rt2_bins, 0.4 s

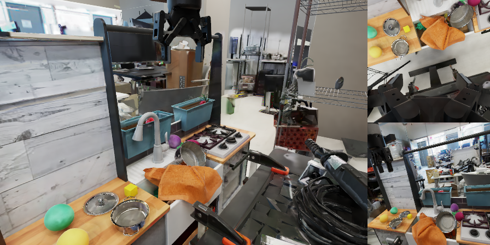R 510 69 524, 1 0 -100, -26 -97 0, 85. Camera 181 459 550, 61 -72 -34, -76 -65 0

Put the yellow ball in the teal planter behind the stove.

0 164 193 60 127 129 175 0
